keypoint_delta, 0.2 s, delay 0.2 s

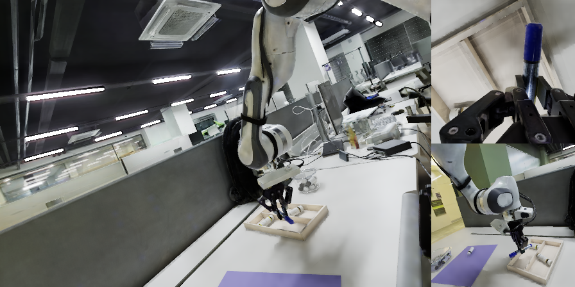R 108 362 749, -2 100 2, -99 -2 -15, 17. Camera 425, -2 5 100, 92 39 0

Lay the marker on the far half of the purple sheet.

R437491450489498488522500504
